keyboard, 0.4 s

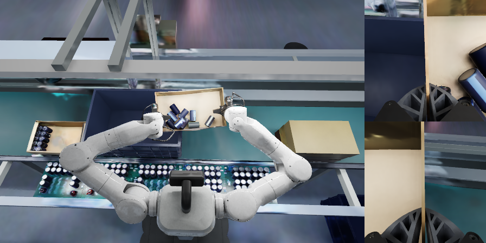R 217 894 671, -6 65 76, 100 -1 8, 3. L -152 898 628, -6 72 69, 100 1 8, 3. Camera 1369, -1 84 55, 100 2 0

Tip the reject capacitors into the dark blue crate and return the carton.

R> a18 r2 w7 i1 q1 x3 L> a16 r1 s1 q1 x3
